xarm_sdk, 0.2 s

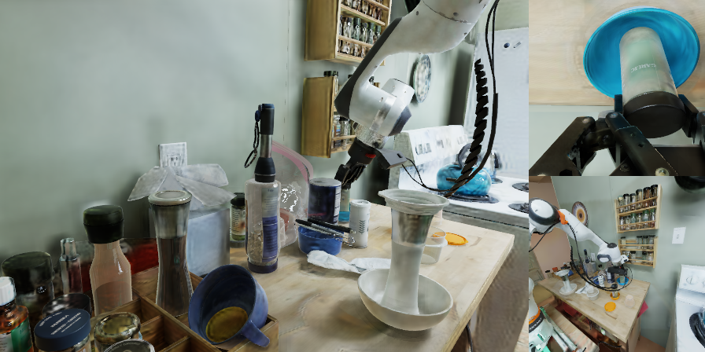R 637 -169 91, 44 6 -90, -8 100 3, 50. Camera 110 716 339, 68 -71 -21, -72 -69 2
arm.set_servo_cartesian([636.7, -169.2, 90.7, 178.2, 26.3, -176.0])
arm.set_gripper_position(488)

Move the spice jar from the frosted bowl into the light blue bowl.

arm.set_servo_cartesian([638.2, -173.7, 87.6, 180.3, 27.1, -175.0])
arm.set_gripper_position(754)
